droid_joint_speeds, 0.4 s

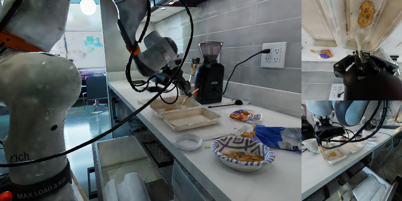R joints 27 21 -10 -114 -49 158 77, 680 201 88, 55 -16 -82, 27 96 0, 10. Camera -12 -450 292, 56 79 -24, 81 -58 -4

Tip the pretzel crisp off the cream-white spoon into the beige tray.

[-0.31, -0.19, 0.24, -0.10, 0.66, -0.17, -0.76, 1.00]
